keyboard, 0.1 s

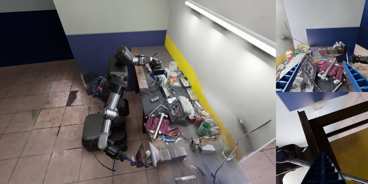R -28 1111 369, 89 20 -41, -6 94 33, 0. L 202 748 942, 17 0 -99, -99 1 -17, 100. Camera 1060, 0 70 72, 100 0 0

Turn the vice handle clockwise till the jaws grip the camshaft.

R> d2 f2 s1
